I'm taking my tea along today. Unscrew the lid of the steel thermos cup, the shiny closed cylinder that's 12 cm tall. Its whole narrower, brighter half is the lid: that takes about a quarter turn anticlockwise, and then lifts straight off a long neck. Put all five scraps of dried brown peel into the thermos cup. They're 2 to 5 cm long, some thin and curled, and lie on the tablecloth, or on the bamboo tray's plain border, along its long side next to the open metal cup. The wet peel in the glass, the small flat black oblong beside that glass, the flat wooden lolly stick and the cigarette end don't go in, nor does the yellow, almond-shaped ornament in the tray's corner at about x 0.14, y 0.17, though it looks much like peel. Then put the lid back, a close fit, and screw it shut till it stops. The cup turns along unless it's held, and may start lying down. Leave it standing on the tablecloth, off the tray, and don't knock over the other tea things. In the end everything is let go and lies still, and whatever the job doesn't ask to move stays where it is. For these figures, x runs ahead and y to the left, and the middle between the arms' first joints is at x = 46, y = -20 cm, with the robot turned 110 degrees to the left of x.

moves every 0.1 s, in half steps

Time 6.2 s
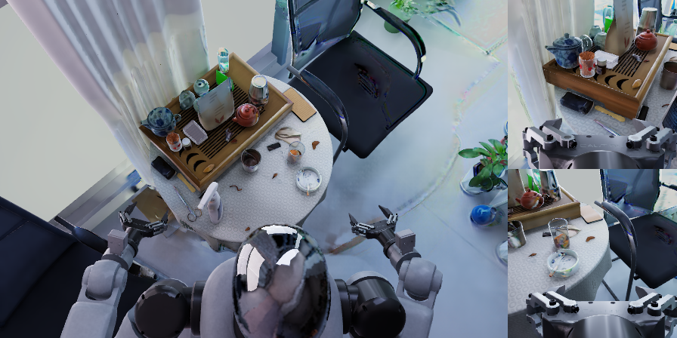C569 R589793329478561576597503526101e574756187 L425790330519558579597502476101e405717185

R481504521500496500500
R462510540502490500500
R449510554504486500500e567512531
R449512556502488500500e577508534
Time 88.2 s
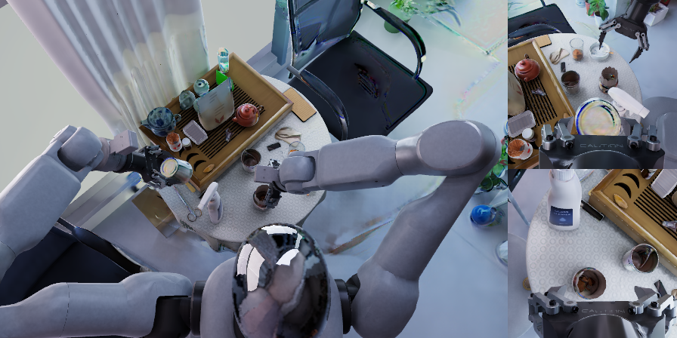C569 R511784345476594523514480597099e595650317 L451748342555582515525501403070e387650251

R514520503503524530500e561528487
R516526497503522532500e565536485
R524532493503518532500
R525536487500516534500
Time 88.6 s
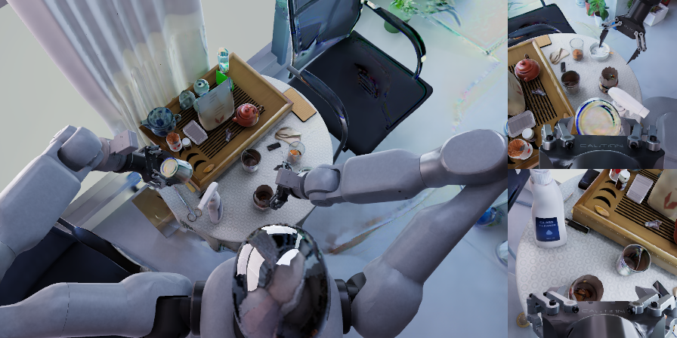C569 R514788346458585531532482593100e609660313 L451748342555582515525501403070e387650251

R529542483500516534500
R531544481502516536500
R535552472500512536500e588596454
R540556466500510536500e582600448
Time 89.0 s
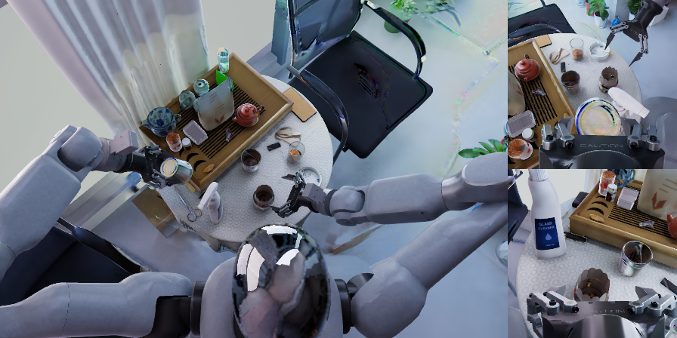C569 R518794343441572537542488590100e624674307 L451748342555582515525501403070e387650251

R541556470500510534500
R537552472501508528500
R533546479501506522500
R521528489500504510500
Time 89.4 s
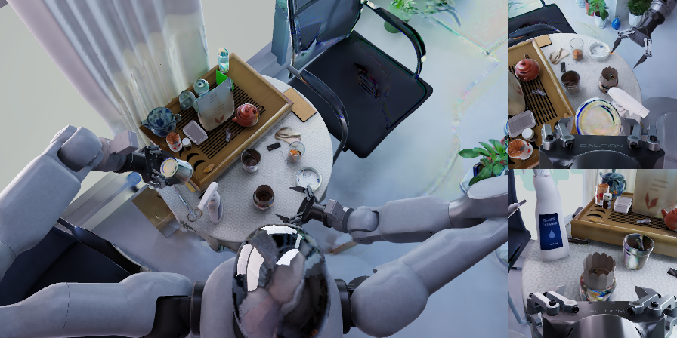C569 R525804338429556541548496588100e634690300 L451748342555582515525501403070e387650251

R506526498500502506500
R492520506502500508500
R494526506
R494520506502502504500
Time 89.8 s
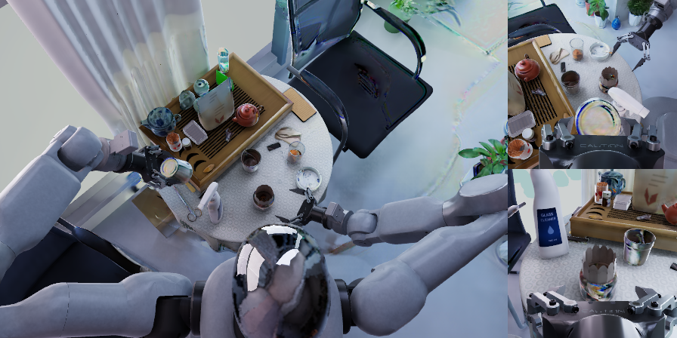C569 R525807338427554542548498587100e633694302 L451748342555582515525501403070e387650251

R494514504e500526502
R496514502500500504500e504522498
R496510504
R498512504500500504500
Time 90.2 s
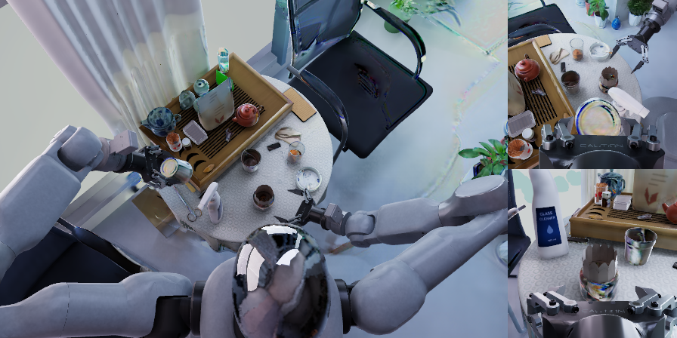C569 R523810338425551542549499587100e633698303 L451748342555582515525501403070e387650251

R496510504
R498510504
R498504502e504512492
Re506510490
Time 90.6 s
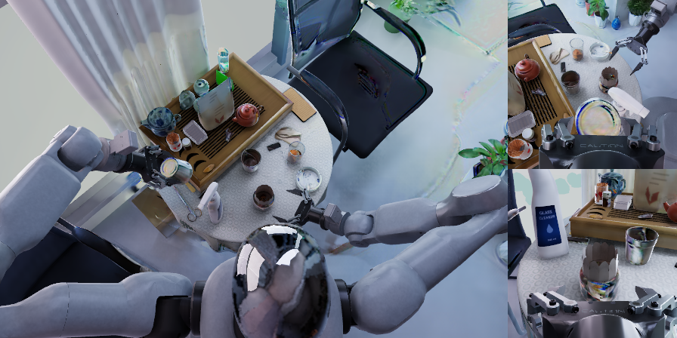C569 R523811339425550542549500587100e632700304 L451748342555582515525501403070e387650251

hold
hold
hold
R477514515502502502500 L520494511500498502490
R455528526 L541488524498496504490
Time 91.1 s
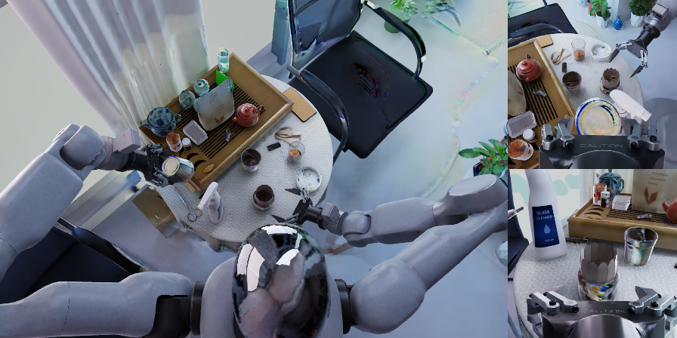C569 R520813341425550543550500587100e631703306 L453747343554583515527500404070e388649253

R461524518 L535490518
R473518515500500500495e487530511 L539490522500498504490
R475520517500500500495e490530508 L551490530498496504490
R471520519 L562484535498496506490
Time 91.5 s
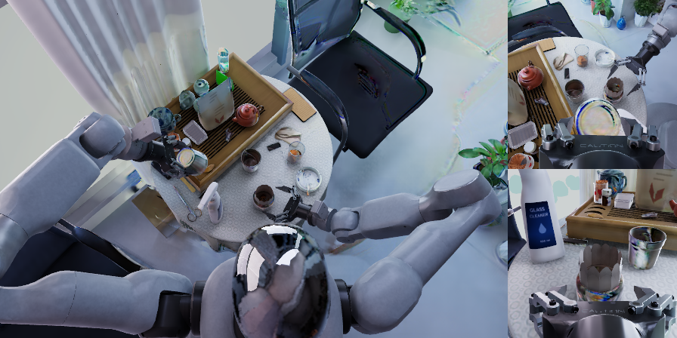C569 R513817344424549543549500587097e626709311 L463745349552584516530499404070e391645261

R483514511 L535492522
R488512509500502500494 L539496518500498506490
R483514513500502500494 L555502521498494506490
R475514513500500500495 L571498523498494508490
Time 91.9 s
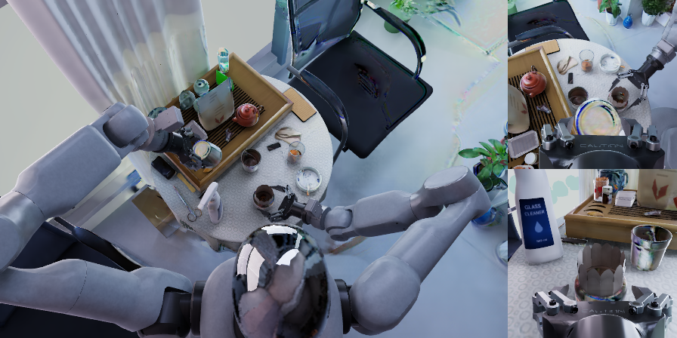C569 R509820346424549543549500587091e623712314 L473744353548586517534499406070e398640269

R487508511 L541502512498496506490
R498504504500500498467e504510494 L542510506498496506490
R502502502500500498468e508508490 L556522505496490508490
R500500500500500500476 L570524499496492510490e578458552
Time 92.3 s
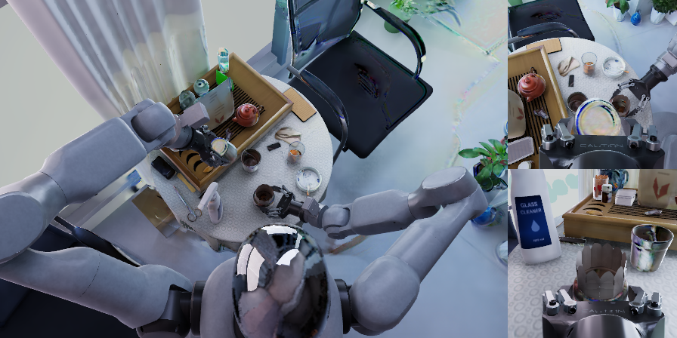C569 R509820347425550543549499587075e623713314 L483746355543589517539499408070e406635278

R498500498500500502484 L564534493496492510490e584458548
R500500498500500502484 L557544489495490512490
R500500500500500500484 L555550481493490512490
L551552478494490510490
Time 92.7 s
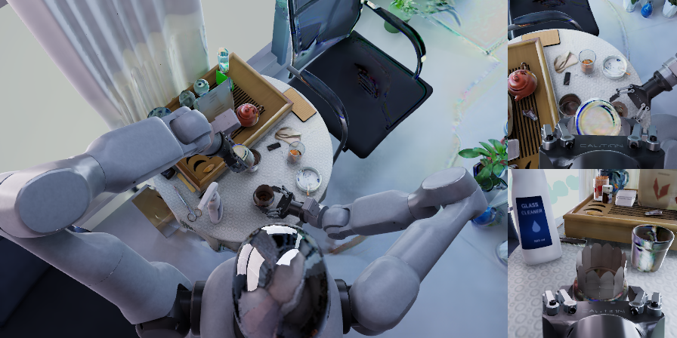C569 R508820347424549543549499587075e623713314 L495755354535592517547499412070e422630287

L545556476494490510490e578486544
L543558476494490510490e576492546
L525536485498496508490
L523538483498496506490
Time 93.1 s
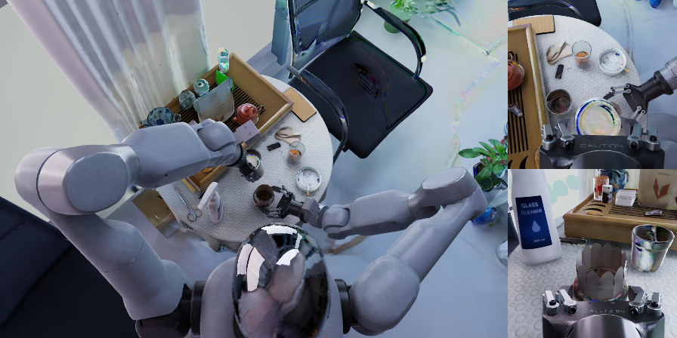C569 R508820347424549543549499587075e623713314 L502764350529594517553499415070e434629295

L529552483498490508490
L535566472496490510490
L521538483498496506490e500530542
L519538485496496504490e486540549
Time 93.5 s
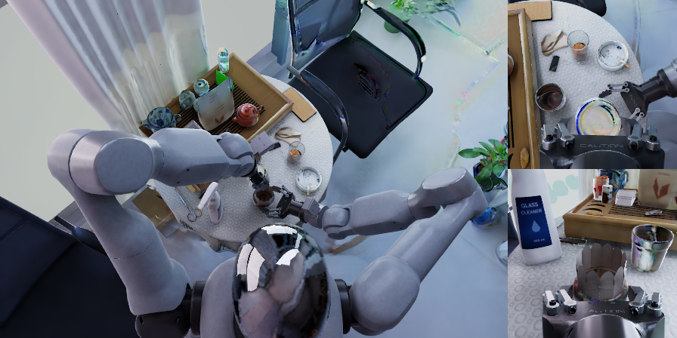C569 R508820347424549543549499587075e623713314 L507773347523596516557500418070e440632303

L523546489496490504490
L527552485498492506490
L520540491500494506490e502544548
L512534495e474552547
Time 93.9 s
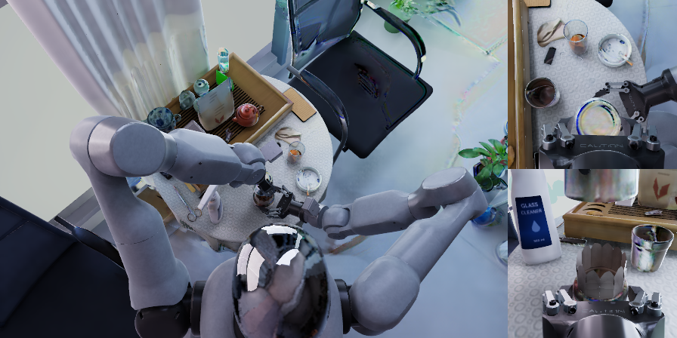C569 R508820347425549543549499587075e623713314 L511783345518597516562501422070e443640313

L510526496
L506522500
L504520500e481534523
L500518500500498502490e475538525
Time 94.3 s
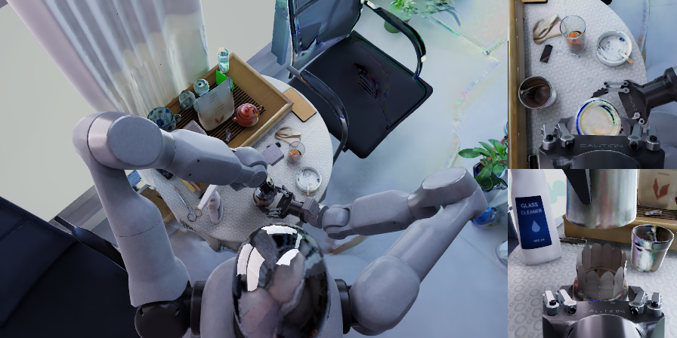C569 R508820347425549543549499587075e623713314 L512788344518597516563501422070e440647319

L504512498
L506508500
L502510500
L502512500e483526513
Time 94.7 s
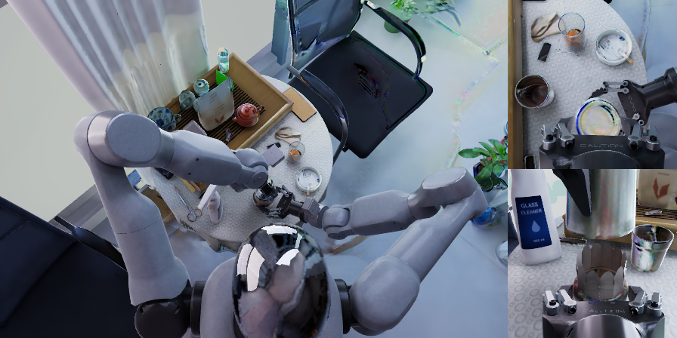C569 R508820347425549543549499587075e623713314 L512790344518597516563501422070e438650321

L500512502e479530515
L502504500
hold
hold
